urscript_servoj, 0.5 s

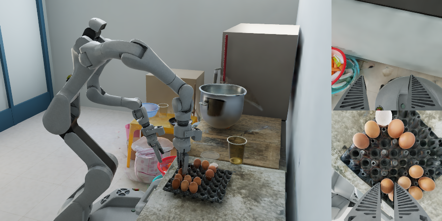R joints 63 -42 -152 -89 115 -47 -1, 478 -331 93, 0 -1 -100, 46 -89 1, 34. L joints 81 0 2 -115 -3 60 2, 332 204 -129, 41 -4 -91, -1 -100 4, 119. Base. Camera 496 -1717 904, -7 94 -34, 100 7 0
servoj([1.1044, -0.7392, -2.6453, -1.5570, 2.0037, -0.8266, -0.0170]) # right
rq_move(184) # right
servoj([1.4103, 0.0062, 0.0298, -2.0053, -0.0501, 1.0423, 0.0265]) # left
rq_move(2) # left
set_base([0.000, 0.000, 0.0000])

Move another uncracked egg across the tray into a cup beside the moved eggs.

servoj([1.0801, -0.7331, -2.6416, -1.5463, 2.0011, -0.8102, -0.0170]) # right
rq_move(191) # right
set_base([0.000, 0.000, 0.0003])
